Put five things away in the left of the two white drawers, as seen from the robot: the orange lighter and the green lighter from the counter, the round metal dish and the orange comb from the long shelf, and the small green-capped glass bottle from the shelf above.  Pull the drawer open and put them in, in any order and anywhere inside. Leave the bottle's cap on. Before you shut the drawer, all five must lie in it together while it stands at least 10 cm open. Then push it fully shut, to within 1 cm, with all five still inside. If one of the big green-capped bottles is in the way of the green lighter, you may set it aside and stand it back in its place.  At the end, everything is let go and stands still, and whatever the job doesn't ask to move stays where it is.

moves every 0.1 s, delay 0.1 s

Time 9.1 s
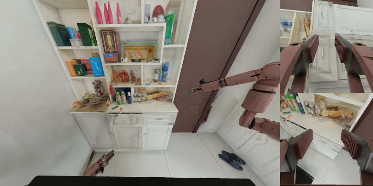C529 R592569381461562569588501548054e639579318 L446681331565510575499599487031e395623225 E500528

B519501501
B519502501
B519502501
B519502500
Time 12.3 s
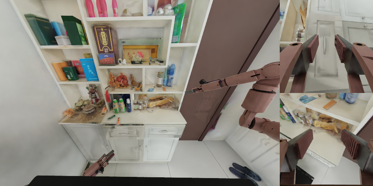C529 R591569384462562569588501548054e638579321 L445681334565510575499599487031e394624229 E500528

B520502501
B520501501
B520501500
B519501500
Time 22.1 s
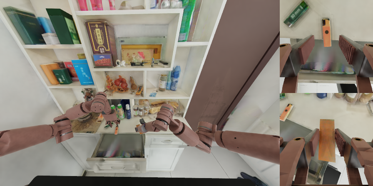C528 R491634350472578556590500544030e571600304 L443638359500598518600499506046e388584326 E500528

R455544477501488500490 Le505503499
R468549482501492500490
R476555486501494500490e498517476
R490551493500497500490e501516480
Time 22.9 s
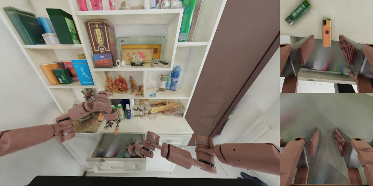C528 R473670341463577552581500558030e569609290 L443637360499598518599499511046e390584326 E500528

R500500500500500500514
R500500500500500500512
hold
hold
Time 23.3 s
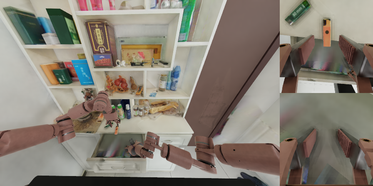C528 R473671341463577552581499558042e569609290 L443637360499598518599499511046e390584326 E500528

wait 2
R500491500 L500510502
R500483500 L500520504
R499464501 L499530505499500501491
R500448501 L499537507499500501491
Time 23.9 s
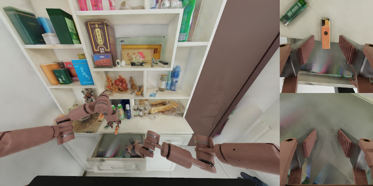C528 R473666340463577552581499558042e568608291 L443643361499598518599499510045e390587325 E500528

R505440505504503501500 L499529505500500500494
R511439509506505501500 L499517501
R514437511508506502500 L500508500500500500462
R518437514510508503500e493491505 L500502500500500500462
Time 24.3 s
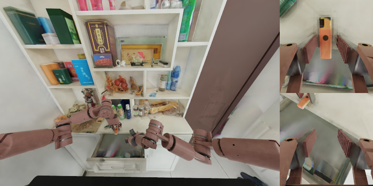C528 R477641343466574558584497554042e566603296 L443653363499598518600499510032e389591323 E500528

R520441513509508503500e493491504 L500500500500500500475
R520440513509508503500 L500500500500500500480e504504498
R518442513510507503500 L500500500500500500480e504504498
R517446512509507503500 L501501499500500500480
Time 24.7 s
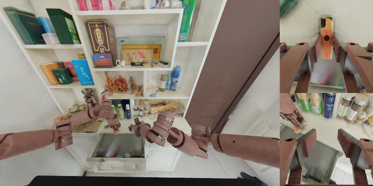C528 R486615349471563572590493542042e562598299 L443653363499598518600499510021e389591322 E500528

R512462509506505502500
R506476505504502501500
R503489502
R501497501
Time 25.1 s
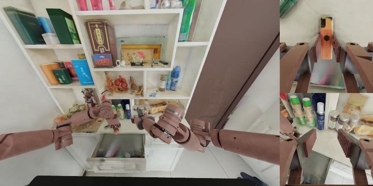C528 R491600352474556579593492536042e560593302 L443653363499598518600499510021e389592322 E500528

hold
hold
R503492502502501501500 L500493499
R505483504503502501500 L500485498
R511466508506505502505 L498477493500498500490
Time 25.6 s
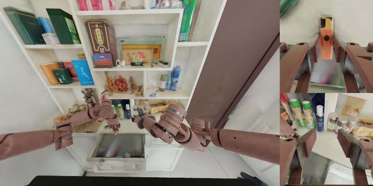C528 R492598353475555580593492535042e560591302 L443652362498598518600500510021e389592322 E500528

R517452511508506503505 L496471490500496500490
R519443512509506503500 L484484481500486500490
R520441513510507503500 L473500473500477499490
R520438514511507504500 L467517467499474500490
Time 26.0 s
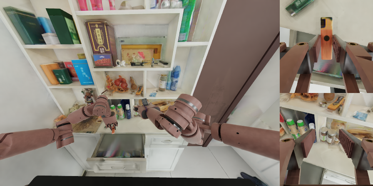C528 R499577358481544588596492525045e557583306 L438643356496598517597499526021e389592322 E500528

R521438514511507504500 L463529465499471500490
R521440514511507504500 L475540475500481500490
R522438514511507504500 L486548485500491500490
R521439514511507503500 L493542493499496501490
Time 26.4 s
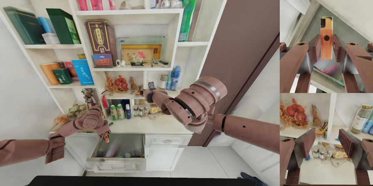C528 R508551364489528595599494513045e556570311 L426657345492598516583498556021e382604312 E500528

R521439514511507504500 L497536496e497516483
R521444519510506504500 L499524499e500512486
R520447525510505503500 L500515498
R513469530506503502500e507497506 L499506499500500500514
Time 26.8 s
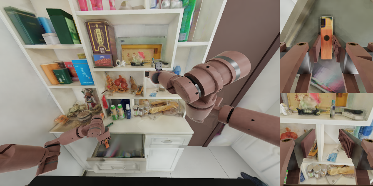C528 R517525372497512599600498503045e558560315 L425670343490598514581500558021e379610305 E500528

R507488535503502501500e507507505 L499501500500500500514
R502499529 L500500500500500500512
R502503522
R501503511
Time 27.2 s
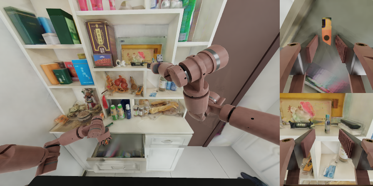C528 R520519384499506600600499501045e561560317 L425671343490598514581500558033e379611305 E500528

R501501503
hold
hold
R500501507 L500492500
R499502515 L500484500
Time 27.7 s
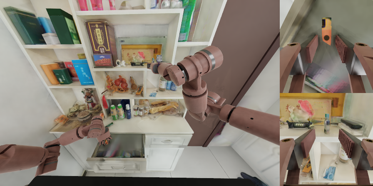C528 R520519387499507600600499501045e562560318 L424670343490598514581500558033e379610306 E500528

R500503530500500500494 L501468502
R501504543500500500494 L501454502500501499500
R502504539499501500494 L501457512500513499500
R501504532 L499463522499525499500
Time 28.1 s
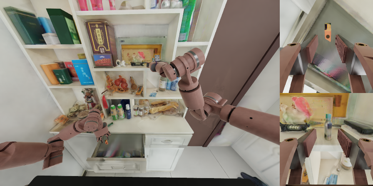C528 R520520400499506600600499501041e565561319 L424656343491599514584501554033e381606310 E500528

R501502521 L497473527499529499506
R501501513 L496480530499532499506
R500501506500500500460 L495484530499533499508
R500501501500500500460 L494486530500532499505
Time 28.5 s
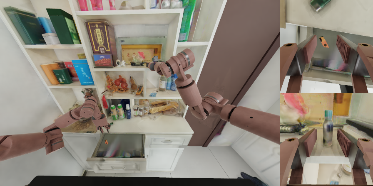C528 R520522409500507600600499500034e566561320 L424645354499599514600500509039e375594318 E500528

R500500500500500500473 L495488529501532499506e487480507
R500500500500500500482 L495488530502532500500e490481506
R500500500500500500482 L497488527502530499506
R501500501500500500482 L496489525502527499500
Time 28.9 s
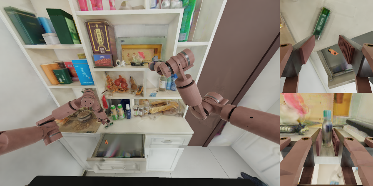C528 R520522409500507600600499500018e566561320 L422640367507599514591499458045e369584322 E500528

L496492518502519500500
L498495511502511500500
L499498505501505500500
hold
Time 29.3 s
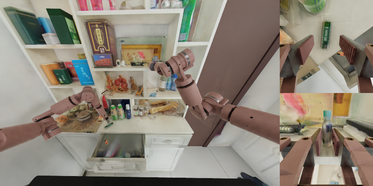C528 R520522409500507600600499500018e566561320 L421637373511598514577501437048e367579323 E500528

hold
hold
R500494495
R500487490
R499487475
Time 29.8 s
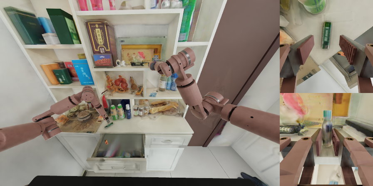C528 R520520408500508600600499500018e565560320 L421637374511598514577501436048e367579323 E500528

R500490461
R496506458497499498490
R493524460493498496490
R488540464489496493490
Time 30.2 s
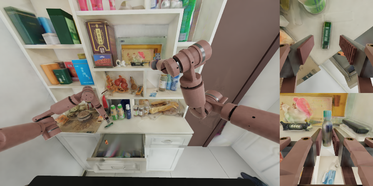C528 R520520392500511599600497501018e562558318 L421637374511598514577501436048e367579323 E500528

R486551469486494491490
R486554472485493491490
R486556473484494490490e489515489
R486556474485493490490e489517489
